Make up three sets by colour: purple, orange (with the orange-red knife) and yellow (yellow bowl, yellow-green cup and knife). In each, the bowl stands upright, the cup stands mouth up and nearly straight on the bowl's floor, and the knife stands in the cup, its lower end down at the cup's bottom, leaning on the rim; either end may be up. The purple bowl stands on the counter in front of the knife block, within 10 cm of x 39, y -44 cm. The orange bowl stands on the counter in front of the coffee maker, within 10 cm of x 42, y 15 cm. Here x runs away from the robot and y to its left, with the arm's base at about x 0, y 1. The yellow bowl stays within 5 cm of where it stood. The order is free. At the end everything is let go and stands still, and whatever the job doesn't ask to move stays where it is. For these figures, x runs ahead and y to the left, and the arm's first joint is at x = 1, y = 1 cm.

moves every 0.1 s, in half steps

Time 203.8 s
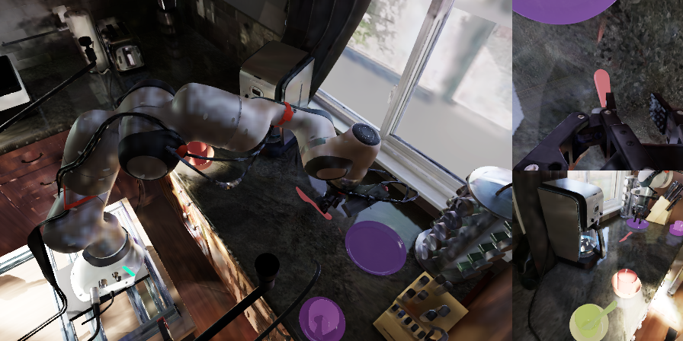C549 R558708389494599510414500449038e450603364

R496532547518478512500
R496526540515480511500
R496524534513482511500
R495520528511484510500
R494518524509486510500
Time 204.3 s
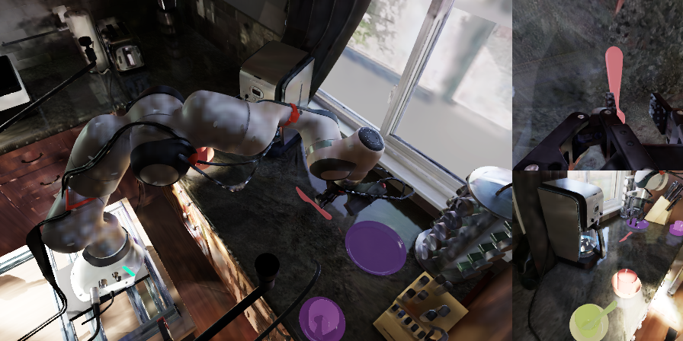C549 R557711396488598516419500442038e453606364

R496516518508488506500
R496516516508490506500
R494516516508490506500
R493514514506490507500
R493514514506490507500
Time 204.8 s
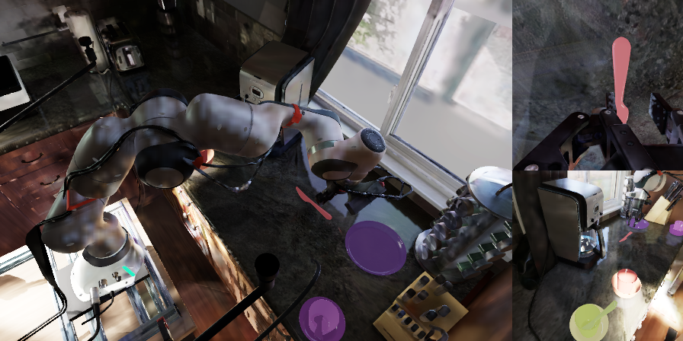C549 R557712399486597519420500439038e455608364

R493514514506490507500
R494514510506492507500
R495512505503492505500
R496510501503494505500
R496510501503494505500
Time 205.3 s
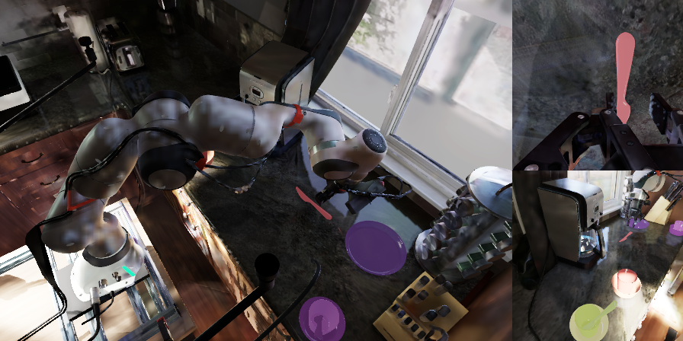C549 R557713400484597520421500438038e456609364

R496510501503494503500
R494510502503494503500
R496510501503494503500
R498506501
hold
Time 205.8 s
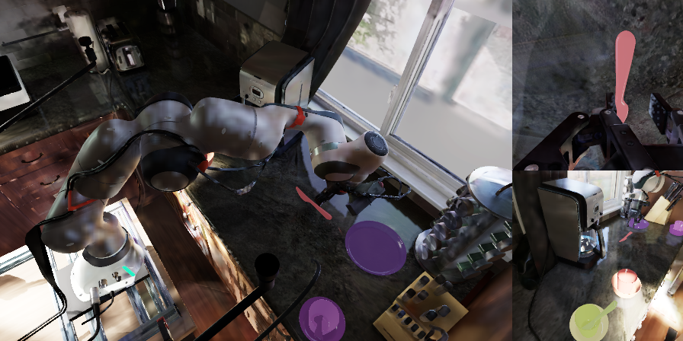C549 R556714400482596520423499436038e457611364

hold
hold
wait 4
R501520496
R504538493
R504538493
